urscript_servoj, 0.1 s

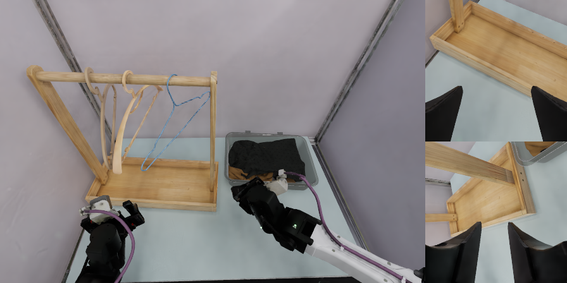R joints 49 74 63 -23 33 75, 301 -48 249, 87 18 -46, -26 -64 -73, 35. L joints -8 28 33 -20 -25 -15, 247 340 231, 92 31 -24, 35 -92 16, 88. Camera -44 53 887, 67 -2 -74, -2 -100 1
servoj([0.8526, 1.2974, 1.1055, -0.3984, 0.5788, 1.3136]) # right
rq_move(153) # right
servoj([-0.1343, 0.4940, 0.5768, -0.3494, -0.4369, -0.2665]) # left
rq_move(0) # left

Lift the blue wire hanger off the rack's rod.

servoj([0.9589, 1.4451, 1.2252, -0.0983, 0.6227, 1.4198]) # right
rq_move(157) # right
